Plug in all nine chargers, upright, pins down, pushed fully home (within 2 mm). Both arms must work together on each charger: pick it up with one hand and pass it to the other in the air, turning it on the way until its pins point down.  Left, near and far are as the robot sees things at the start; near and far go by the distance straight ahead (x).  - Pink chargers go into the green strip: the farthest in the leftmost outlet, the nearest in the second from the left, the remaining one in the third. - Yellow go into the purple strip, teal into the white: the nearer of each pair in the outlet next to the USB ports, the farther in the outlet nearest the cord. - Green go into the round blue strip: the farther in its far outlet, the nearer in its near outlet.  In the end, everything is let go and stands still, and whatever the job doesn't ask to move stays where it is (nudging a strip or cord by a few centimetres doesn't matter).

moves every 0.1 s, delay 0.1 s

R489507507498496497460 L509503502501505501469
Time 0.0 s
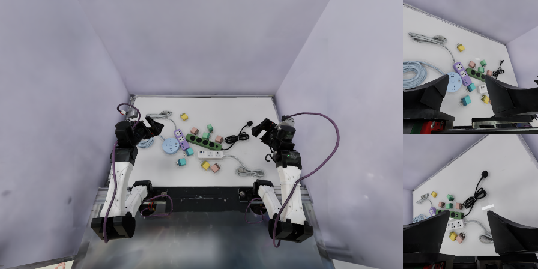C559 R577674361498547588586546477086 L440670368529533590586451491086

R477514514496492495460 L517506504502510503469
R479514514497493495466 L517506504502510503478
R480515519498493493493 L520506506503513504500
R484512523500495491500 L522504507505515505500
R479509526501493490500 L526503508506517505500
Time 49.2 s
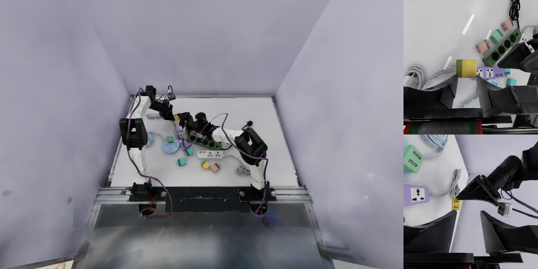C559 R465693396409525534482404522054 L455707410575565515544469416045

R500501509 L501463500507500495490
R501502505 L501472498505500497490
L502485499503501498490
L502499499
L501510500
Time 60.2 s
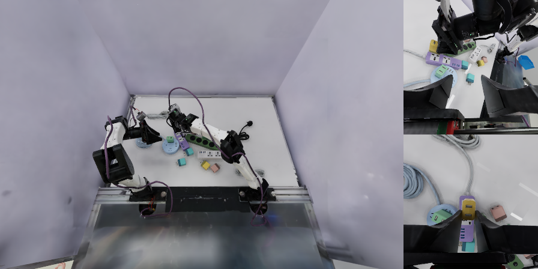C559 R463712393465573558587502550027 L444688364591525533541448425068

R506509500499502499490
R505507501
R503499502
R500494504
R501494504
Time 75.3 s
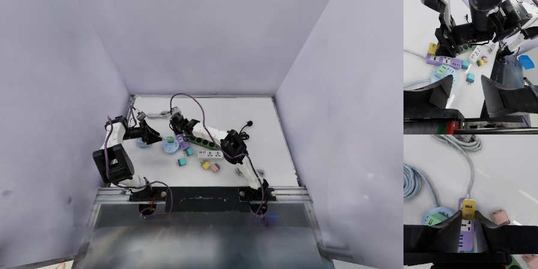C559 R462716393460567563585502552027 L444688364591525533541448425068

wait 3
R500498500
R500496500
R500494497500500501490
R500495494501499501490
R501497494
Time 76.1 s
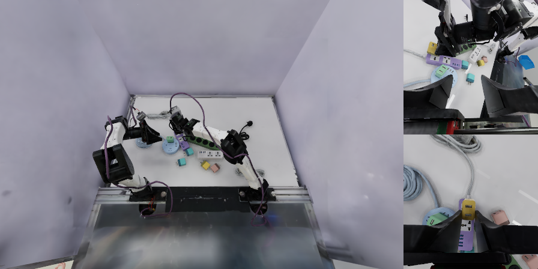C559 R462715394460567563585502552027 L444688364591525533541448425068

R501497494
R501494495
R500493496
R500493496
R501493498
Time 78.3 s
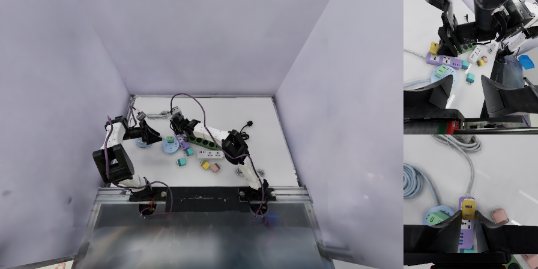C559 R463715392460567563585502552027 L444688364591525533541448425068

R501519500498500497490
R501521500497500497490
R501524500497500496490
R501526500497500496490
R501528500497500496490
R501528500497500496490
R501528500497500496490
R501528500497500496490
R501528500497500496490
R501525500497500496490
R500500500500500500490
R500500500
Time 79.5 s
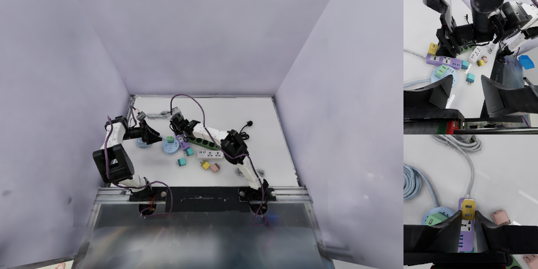C559 R462716393460566564585502552027 L444688364591525533541448425068

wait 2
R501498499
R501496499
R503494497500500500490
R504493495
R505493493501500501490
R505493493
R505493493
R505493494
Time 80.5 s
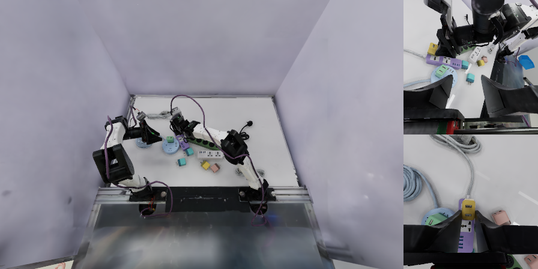C559 R462716393460565565586502552027 L444688364591525533541448425068

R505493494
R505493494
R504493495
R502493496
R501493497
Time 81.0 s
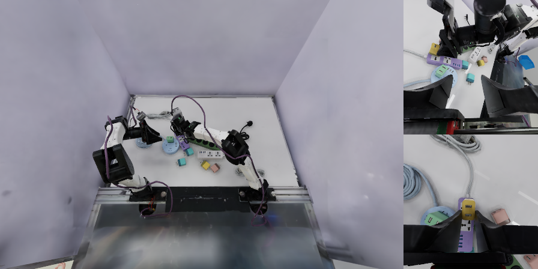C559 R463716392460565564586501552027 L444688364591525533541448425068

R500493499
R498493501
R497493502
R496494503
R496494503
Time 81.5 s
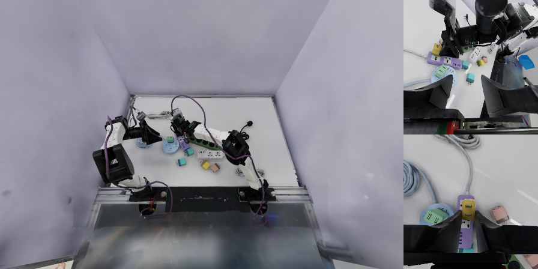C559 R464716391461567563585501552027 L444688364591525533541448425068

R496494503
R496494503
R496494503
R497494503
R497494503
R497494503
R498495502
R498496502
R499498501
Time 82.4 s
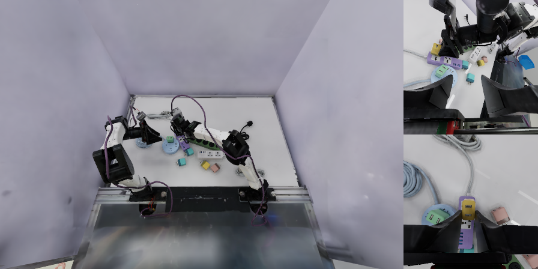C559 R463715391460566564585502552027 L444688364591525533541448425068

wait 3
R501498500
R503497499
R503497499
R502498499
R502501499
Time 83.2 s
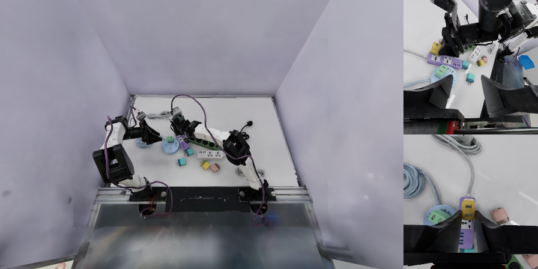C559 R463713391459564564585502552027 L444688364591525533541448425068

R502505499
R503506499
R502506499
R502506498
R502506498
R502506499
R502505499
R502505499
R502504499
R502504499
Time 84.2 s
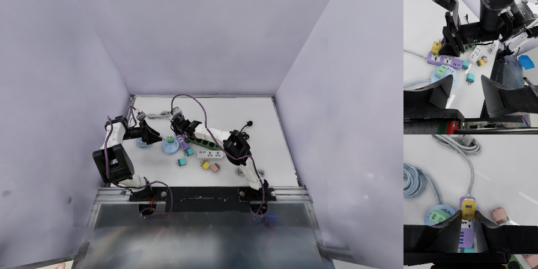C559 R464714391459565564585502552027 L444688364591525533541448425068

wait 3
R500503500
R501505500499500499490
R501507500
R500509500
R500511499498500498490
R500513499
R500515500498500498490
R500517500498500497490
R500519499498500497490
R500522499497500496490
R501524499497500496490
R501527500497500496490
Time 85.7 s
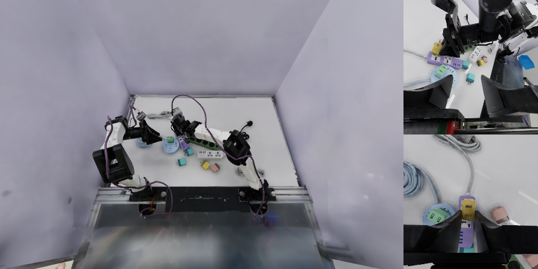C559 R464715391459566564585502552027 L444688364591525533541448425068

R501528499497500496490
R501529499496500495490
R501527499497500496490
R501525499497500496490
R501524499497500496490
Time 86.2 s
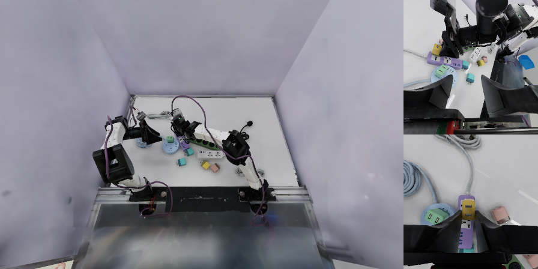C559 R464716391460566563585501552027 L444688364591525533541448425068

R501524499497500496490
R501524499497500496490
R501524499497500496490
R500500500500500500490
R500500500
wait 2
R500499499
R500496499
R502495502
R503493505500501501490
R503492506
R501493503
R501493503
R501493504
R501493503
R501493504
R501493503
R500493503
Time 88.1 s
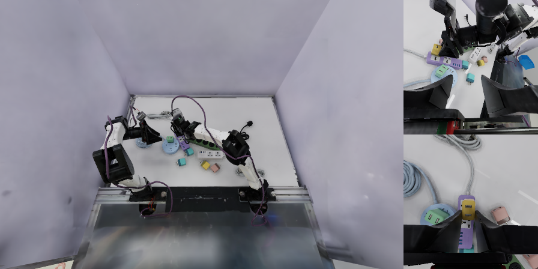C559 R464716391460567563585501552027 L444688364591525533541448425068

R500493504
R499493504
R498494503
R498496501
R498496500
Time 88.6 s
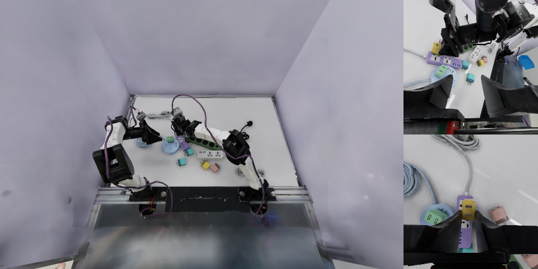C559 R464715392460566563585502552027 L444688364591525533541448425068

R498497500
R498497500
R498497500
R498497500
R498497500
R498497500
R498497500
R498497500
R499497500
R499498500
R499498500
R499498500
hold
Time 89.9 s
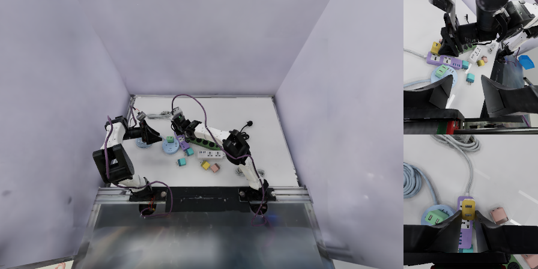C559 R464715392460566564585502552027 L444688364591525533541448425068

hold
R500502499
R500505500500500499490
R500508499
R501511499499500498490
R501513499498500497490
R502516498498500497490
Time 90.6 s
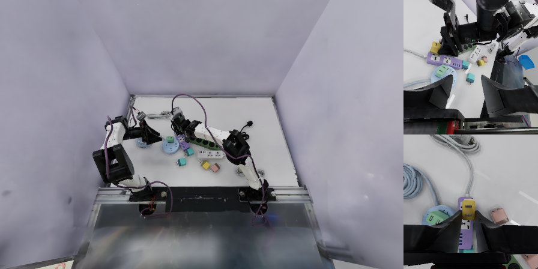C559 R464715392459565564585502552027 L444688364591525533541448425068

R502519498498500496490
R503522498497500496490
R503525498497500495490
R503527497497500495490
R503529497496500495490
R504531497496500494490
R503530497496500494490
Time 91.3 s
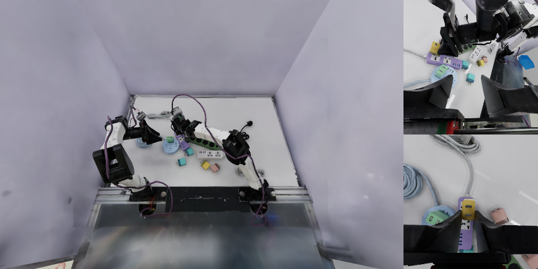C559 R464716392460566564585502552027 L444688364591525533541448425068

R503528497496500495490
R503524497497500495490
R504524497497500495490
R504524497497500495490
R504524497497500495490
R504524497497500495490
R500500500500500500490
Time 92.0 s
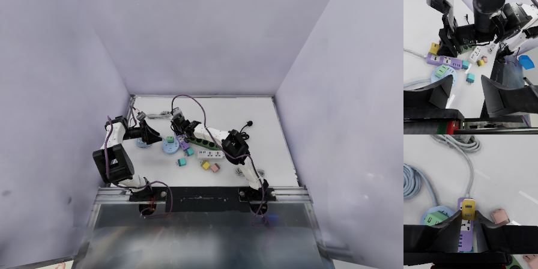C559 R463717393460565564586502552027 L444688364591525533541448425068

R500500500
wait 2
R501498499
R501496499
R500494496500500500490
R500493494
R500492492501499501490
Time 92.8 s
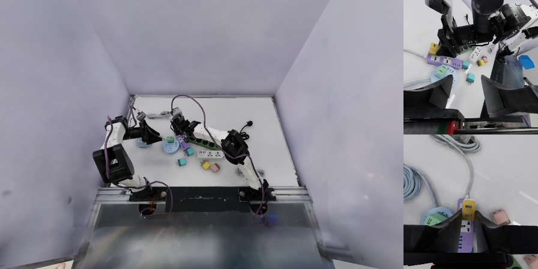C559 R463717393460565564586502552027 L444688364591525533541448425068

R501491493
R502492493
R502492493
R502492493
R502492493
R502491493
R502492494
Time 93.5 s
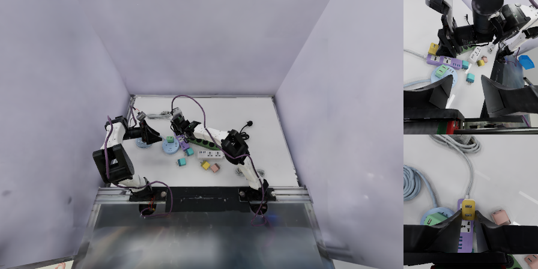C559 R463717393459565564586502552027 L444688364591525533541448425068

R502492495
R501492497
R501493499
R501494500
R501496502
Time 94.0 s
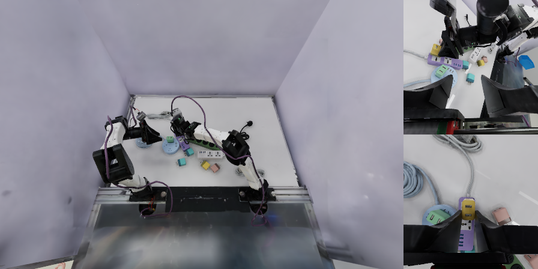C559 R463716391459565564585502552027 L444688364591525533541448425068

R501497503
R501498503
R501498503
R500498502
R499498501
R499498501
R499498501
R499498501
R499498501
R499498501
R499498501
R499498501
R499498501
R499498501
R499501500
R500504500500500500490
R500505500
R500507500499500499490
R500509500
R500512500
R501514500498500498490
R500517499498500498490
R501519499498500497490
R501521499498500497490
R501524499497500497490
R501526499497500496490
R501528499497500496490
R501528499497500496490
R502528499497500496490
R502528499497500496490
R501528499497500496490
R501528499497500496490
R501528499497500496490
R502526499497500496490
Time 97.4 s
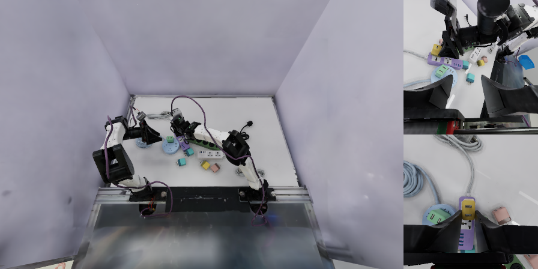C559 R463716391459565564585502552027 L444688364591525533541448425068

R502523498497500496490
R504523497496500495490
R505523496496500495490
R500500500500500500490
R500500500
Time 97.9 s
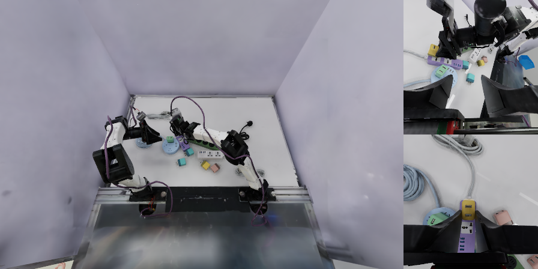C559 R461716392458563565585503552026 L444688364591525533541448425068

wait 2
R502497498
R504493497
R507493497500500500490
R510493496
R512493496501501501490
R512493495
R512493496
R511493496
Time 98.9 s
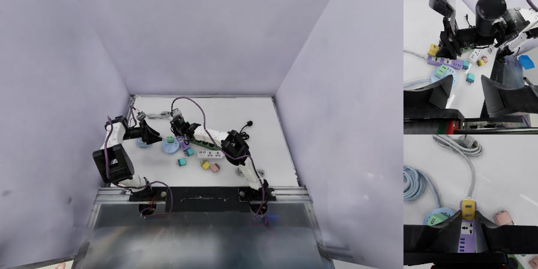C559 R461716392457561566585504552026 L444688364591525533541448425068

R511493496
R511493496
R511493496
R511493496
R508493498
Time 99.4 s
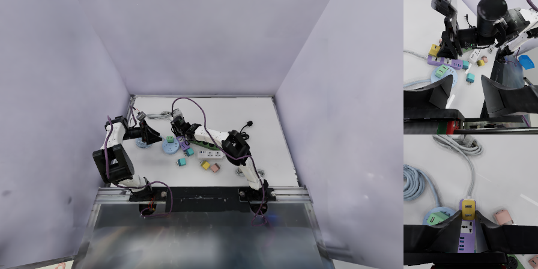C559 R463716391457562566585504552026 L444688364591525533541448425068

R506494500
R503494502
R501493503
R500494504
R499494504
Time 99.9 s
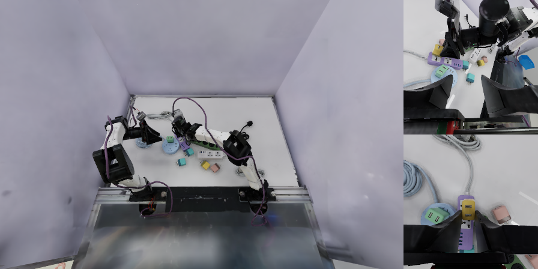C559 R465717390459564565586502552026 L444688364591525533541448425068

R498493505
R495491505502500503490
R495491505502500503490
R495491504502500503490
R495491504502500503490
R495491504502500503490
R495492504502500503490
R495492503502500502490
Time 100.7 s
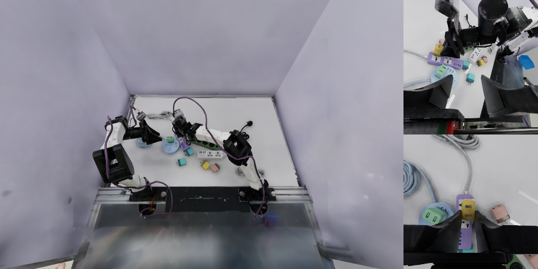C559 R465717390460565565586502551026 L444688364591525533541448425068

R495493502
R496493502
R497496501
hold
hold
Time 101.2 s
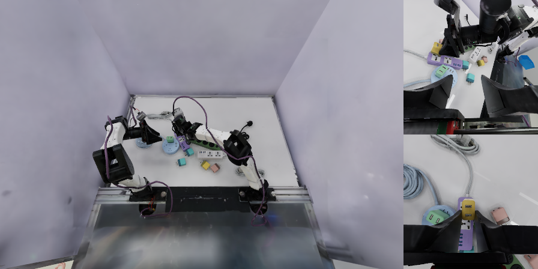C559 R464715391458563566586503551026 L444688364591525533541448425068

hold
R500500499498500498490
R500500499496500497490
R501501499495501495490
R503510497492501492490
R507523494489501490490
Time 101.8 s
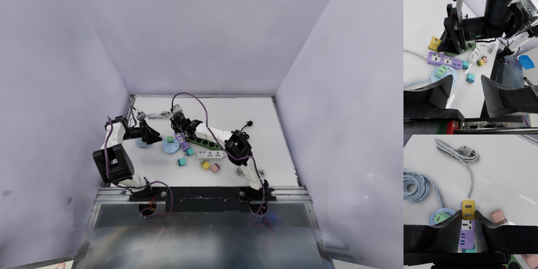C559 R462706393457560567586505551026 L444688364591525533541448425068

R508533493488501487490
R510541492486501486490
R510542491486501486490
R510539491488501488490
R511537491490500490490
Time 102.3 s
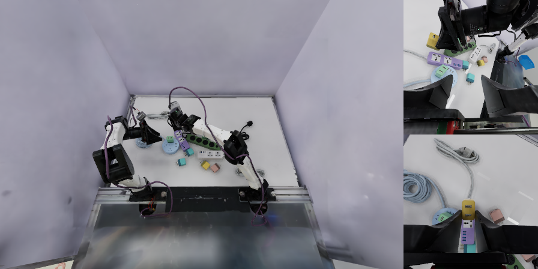C559 R462705393461566564587503550026 L444688364591525533541448425068

R510535492492500492490
R507533493493500493490
R506532494493500494490
R506531495493500494490
R504525496495500495490
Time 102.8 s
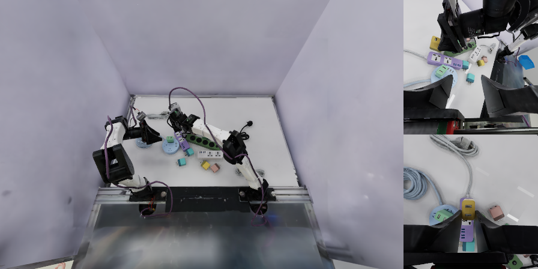C559 R463710392465571561587500549026 L444688364591525533541448425068

R503513497497499498490
hold
R499495500
R499495501
R499494501
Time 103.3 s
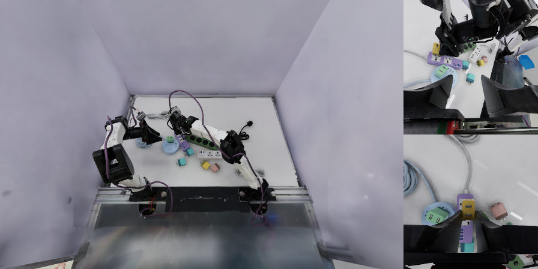C559 R464715391467575558587500550026 L444688364591525533541448425068

R499493501
R499493501
R498491501
R498490502
R499490501
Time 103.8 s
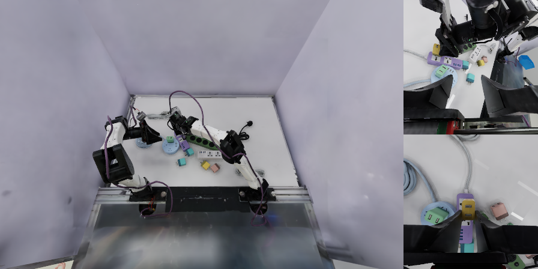C559 R464716391467575558587500550026 L444688364591525533541448425068

R499491501
R500492501
R500494501
R500498500
hold
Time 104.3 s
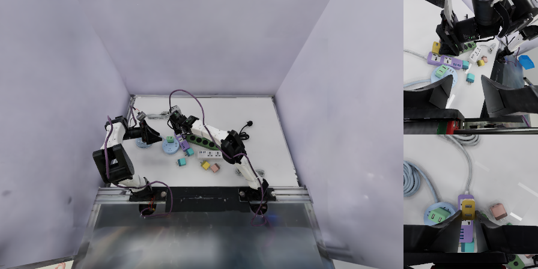C559 R464713391466573559587501550026 L444688364591525533541448425068

R500502500
R500502500
R500502500
hold
R500501500
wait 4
R500504500
R501506499499500499490
R501508499
R501511499499500498490
R501513499
R501515499498500497490
R501518499498500497490
R501520499497500496490
R501523499497500496490
R501525499497500496490
R502527498497500496490
R502528498497500495490
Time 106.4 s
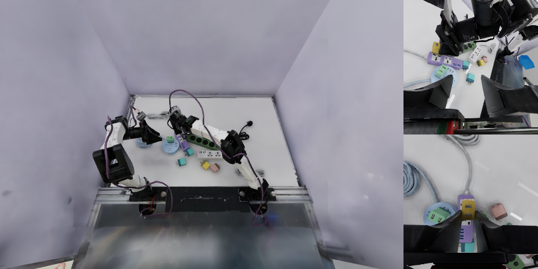C559 R464714391466574558587500550026 L444688364591525533541448425068

R502529498496500495490
R502532498496500495490
R502532498496500495490
R502530498496500495490
R502526498497500496490
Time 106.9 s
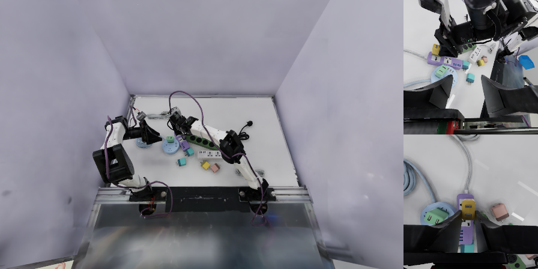C559 R464717391467575557587500550026 L444688364591525533541448425068

R502524498497500496490
R502522498497500496490
R502522498497500496490
R502522498497500496490
R502521498497500496490
R502519498498500497490
